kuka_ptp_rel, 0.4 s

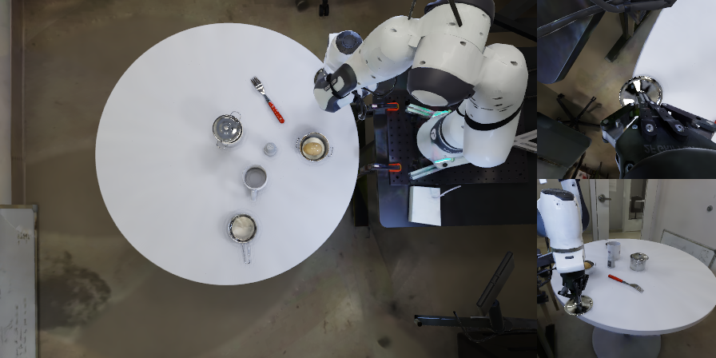R joints -16 27 -8 -149 41 176 -17, 336 -220 25, 0 -1 -100, 73 68 -1, 2. Camera 548 218 1430, 0 -7 -100, -100 2 0

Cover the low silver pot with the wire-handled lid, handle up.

PTP_REL {A1 14.95, A2 -6.58, A3 -9.39, A4 -4.25, A5 -6.08, A6 -3.38, A7 11.46}
GRIP(0.0)
